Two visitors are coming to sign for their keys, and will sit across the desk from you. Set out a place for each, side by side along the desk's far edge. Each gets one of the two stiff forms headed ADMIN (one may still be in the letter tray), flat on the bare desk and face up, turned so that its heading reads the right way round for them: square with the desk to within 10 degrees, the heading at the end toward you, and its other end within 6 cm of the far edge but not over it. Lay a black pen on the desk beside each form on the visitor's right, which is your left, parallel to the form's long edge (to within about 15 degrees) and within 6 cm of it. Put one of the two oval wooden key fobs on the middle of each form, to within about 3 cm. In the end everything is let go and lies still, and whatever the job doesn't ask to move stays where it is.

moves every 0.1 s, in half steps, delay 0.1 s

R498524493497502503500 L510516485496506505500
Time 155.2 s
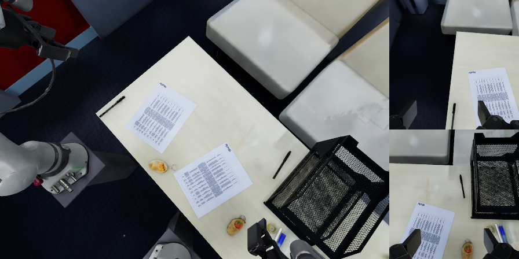C579 R548619211533588533573499431088e436570112 L416616333533587536575499434088e327570210

R498548487495502506500 L520532473494510510500
R499564483494504508500 L530542462491514513500
R500562484495504506500 L530542462491514513500
R499562483495504506500 L529542459488514514500
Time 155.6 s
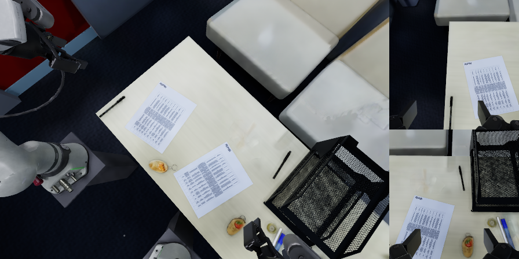C579 R547631208528591529571500430088e436569113 L420624326528592528568502427088e327567214

R499562483492504506500 L531544461488514514500
R500562484492504506500 L531544463490516515500
R500562484494504508500 L530542462491516513500
R500564484495504506494 L529540459491514513500
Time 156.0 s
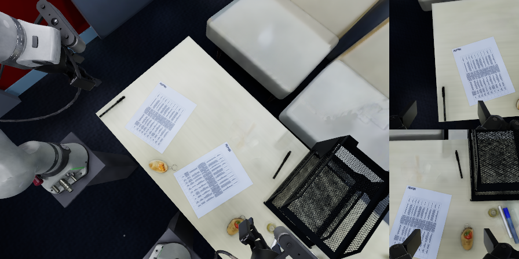C579 R546644204524594523569501428088e437566117 L427634317520596518559503419088e329562220

R499562483495504506494 L529540459491514513500
R500562484493504505495 L530542462490514515500
R500562482492504506500 L530542462488514514500
R500562484494504508500 L530542462490514512495
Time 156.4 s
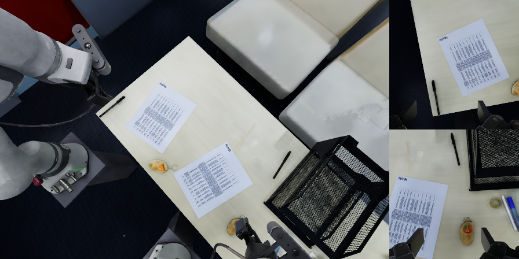C579 R545658200519596518567500426082e442561121 L432643309511599509549502413088e333556228

R500562484494504508500 L529542459491514513495
R500562484495504506500 L526542460492514512500
R497564485495504506500e629502407 L528542461492514512500
R495564488496504505500e635520384 L526544460494514508500
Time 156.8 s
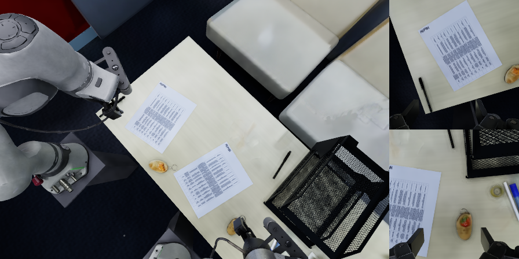C579 R545670197513598512565501424082e454555122 L437653300502600502539501408083e340551235

R493572484495504506500e618510429 L528544458495514506500
R494582479492504509500e595480505 L525544458497516503500
R501572483492504506500 L524544460500516500500
R503560487493504505494 L522546458500516497500
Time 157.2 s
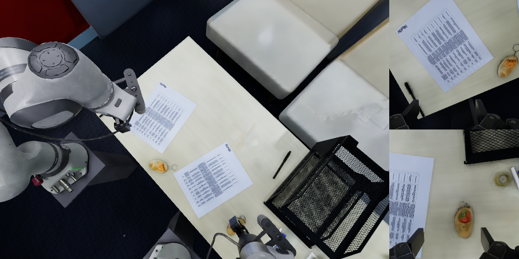C579 R544685193508599507562500422082e473553117 L443662291499600500528500404083e346547241

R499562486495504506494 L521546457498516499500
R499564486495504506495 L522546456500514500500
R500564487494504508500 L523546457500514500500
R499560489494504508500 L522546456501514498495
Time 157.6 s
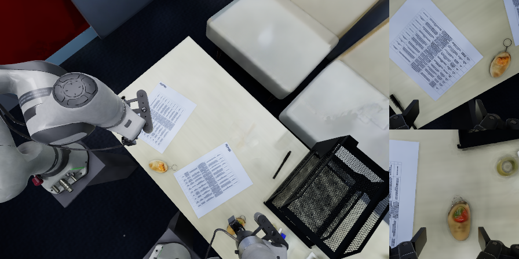C579 R542698189503600502560500420075e485547134 L447672282499600500517500401083e351546244

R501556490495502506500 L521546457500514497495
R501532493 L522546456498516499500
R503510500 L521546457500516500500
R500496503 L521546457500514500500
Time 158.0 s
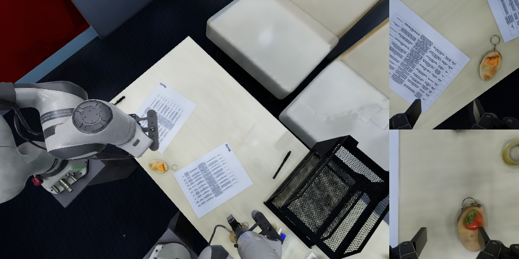C579 R542705188501600500559499419075e494545148 L451681273500600500505500400078e359544248

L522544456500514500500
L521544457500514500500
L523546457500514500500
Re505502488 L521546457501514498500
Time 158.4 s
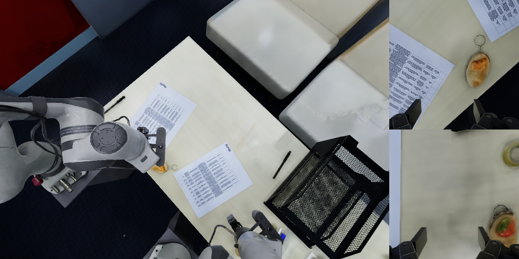C579 R542705188501600500559500419075e494545147 L454691263499600500494500400078e371544252

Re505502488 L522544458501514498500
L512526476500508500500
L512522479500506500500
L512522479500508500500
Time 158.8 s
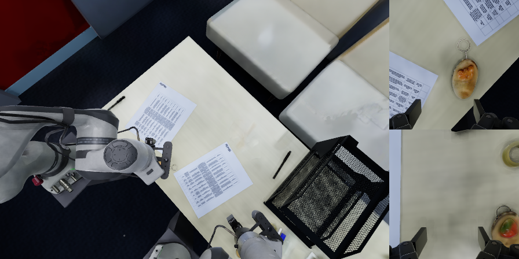C579 R542705188501600500559500419075e494545146 L457697257500600500486500401078e381545255

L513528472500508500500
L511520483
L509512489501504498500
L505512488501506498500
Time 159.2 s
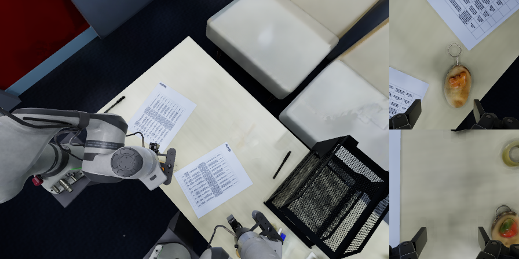C579 R542705188500600500559500419075e494545146 L459701253500600500481500402078e387546257

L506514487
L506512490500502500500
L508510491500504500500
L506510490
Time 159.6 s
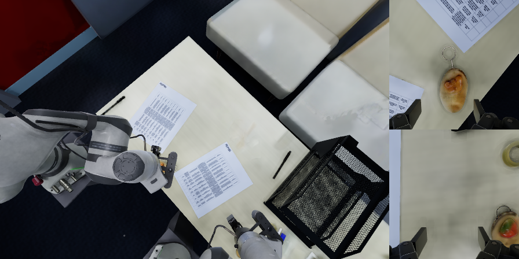C579 R542705188501600500559500419075e495545146 L460704251500600501478500402078e390547258

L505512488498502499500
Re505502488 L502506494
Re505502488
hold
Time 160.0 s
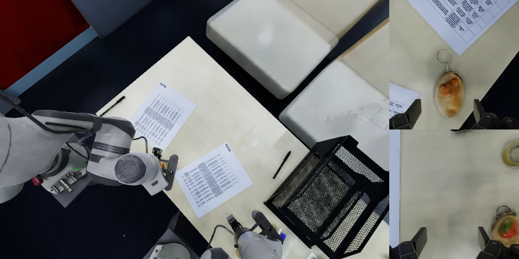C579 R542705188501600500559499419075e495545146 L461705249500600500477500403078e392548259

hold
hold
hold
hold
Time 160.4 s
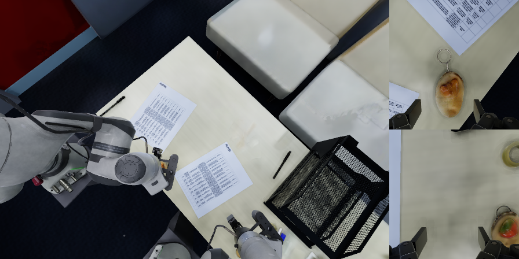C579 R542705188501600500559500419075e495546145 L461705249500600500477500403078e392548259

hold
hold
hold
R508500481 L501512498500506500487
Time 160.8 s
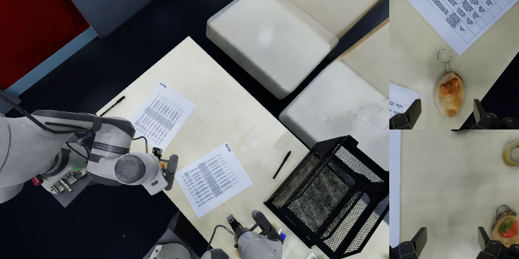C579 R542705188501600500559500419075e495546144 L461705249500600500477500403078e393548259

R517500462500496500500 L503522497500510500487
R524498444500494500500 L503530497499508502490
R523498446502494501500 L504528498
R513498466 L504516501
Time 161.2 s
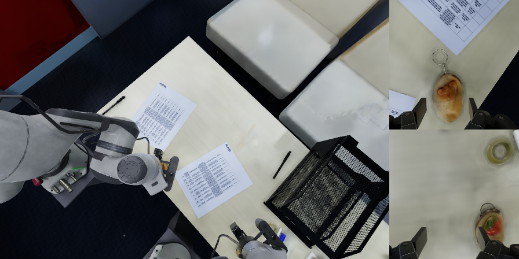C579 R546705178500600500561500421075e494546141 L461710249500600500472500404065e397550261

R512500473 L501506498
R512500471498496499500
R515500463
R509500474
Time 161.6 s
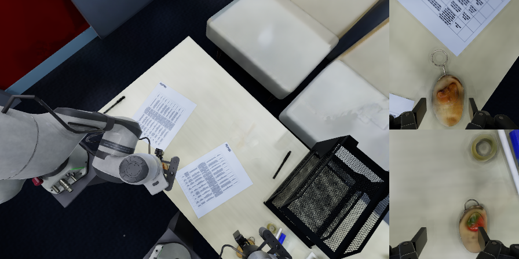C579 R549705172500600500563500422075e493546138 L461711249500600500472500404065e399550261

R507500485500498500495
R507500485500498500495e500504482
R507500482e500506479
R506500487500498500500
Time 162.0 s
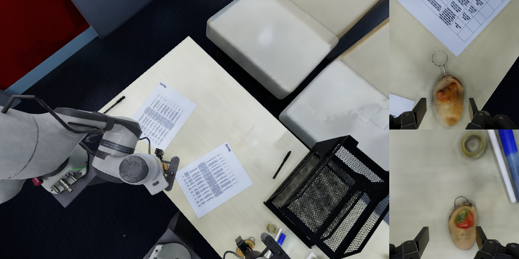C579 R550705169500600500564500423070e493547136 L461711249500600500472500404065e399550261

R506500487
R507500485
R506500487
R505500491
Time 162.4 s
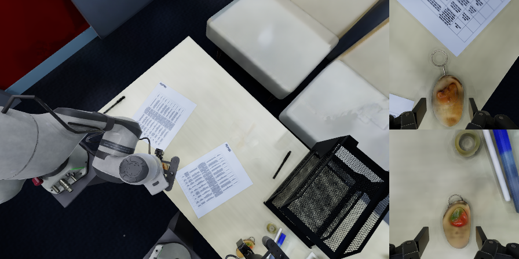C579 R551705167500600500564500423070e492547134 L461711249500600500472500404065e399550261

hold
hold
hold
R501506498 L500506500
R500512497 L500510500
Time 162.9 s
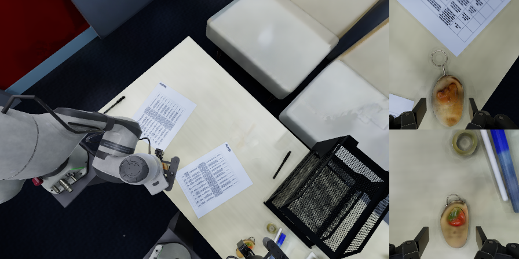C579 R551705166500600500564500423070e493547135 L461711249500600500472500404065e399551262

R502512501 L500512500
R502512501 L501510498
R500514500 L501508498
R501514498 L501508498
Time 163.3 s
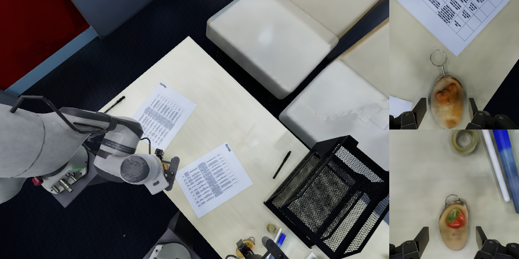C579 R551708166500600500564500423070e497547140 L461713249499600500472500404065e401551262

R502514501e522502524 L503506500
R502514501e522504514 L503506500
R500512500500502500500 L502504501
R503512500 L500506500
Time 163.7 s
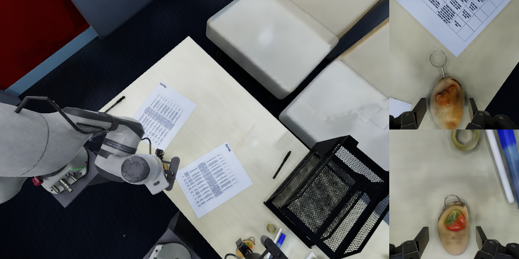C579 R551711166500600500564500423070e501547143 L461713249499600500472500404065e401552262

R504512498 L501506498
R503508500 L501506498
R500506500 L501506498
R500506500 L502506501
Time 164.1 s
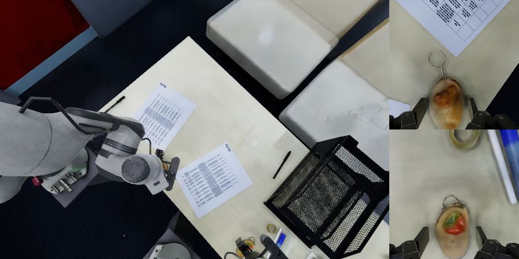C579 R551713165500600499564500423070e505548143 L461714249499600500472500404065e402552262

R502506504 L500506500
R502504504 L501506498
R502502501 L501506498
R500504503e507506482 L503508500
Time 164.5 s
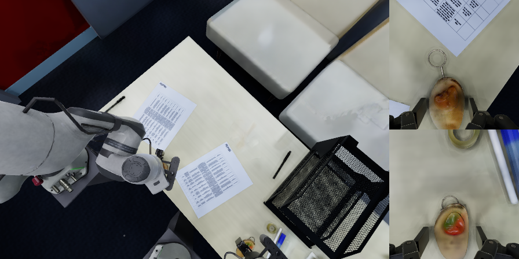C579 R551714166500600500564500423070e506549141 L461715249499600500472500404065e403553262

R502504501e507506480 L503508500
R503504500 L501508498
R502502501 L500510500
R500500500 L500500500
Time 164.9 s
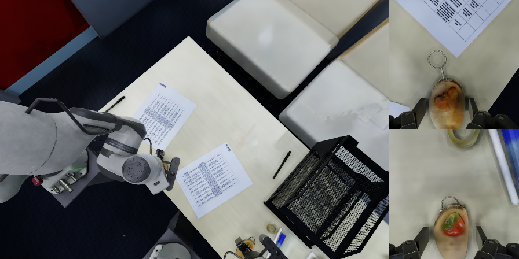C579 R551714166500600500564500423070e507550139 L461715249500600500471500404065e404553262

hold
hold
hold
R500500500
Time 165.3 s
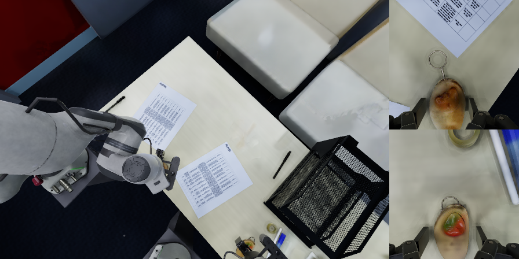C579 R551714166500600500564500423070e507550139 L461715249500600500472500404065e404553263

L500502500
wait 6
R502502501
R502504501
R500504503
R500504503
R500504500
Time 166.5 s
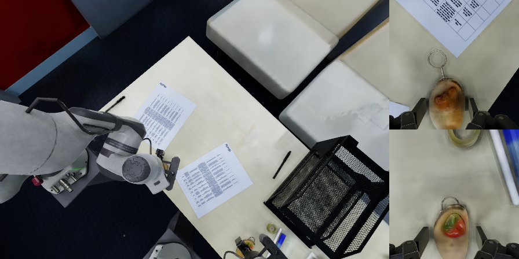C579 R551715166500600500564500423070e508551138 L461715249500600500472500404065e404553263

R500504503
R500504503
R500500500
hold
